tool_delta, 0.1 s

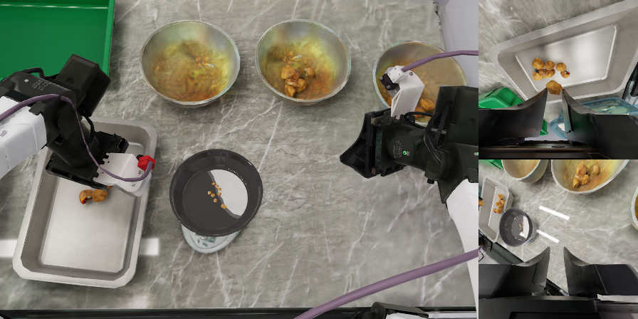R 244 686 295, -50 68 53, 86 32 40, 29. L -200 749 273, 21 98 -7, -35 0 -94, 31. Camera 848, 7 93 37, 100 -8 0

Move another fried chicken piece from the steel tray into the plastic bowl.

R500500500500500500501 L584488482510504461498
